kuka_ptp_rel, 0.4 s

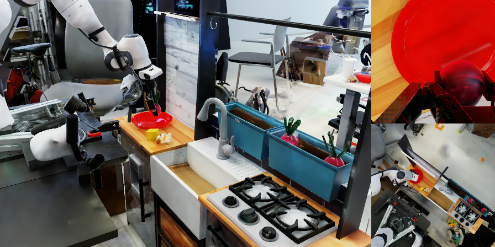R joints 54 66 -33 -99 63 160 7, 629 186 162, 25 -6 -97, 43 90 5, 52. Camera 48 -1166 735, 44 81 -39, 88 -48 0

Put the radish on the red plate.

PTP_REL {A1 -0.78, A2 2.08, A3 0.43, A4 2.14, A5 0.37, A6 0.14, A7 0.13}
GRIP(11.4)
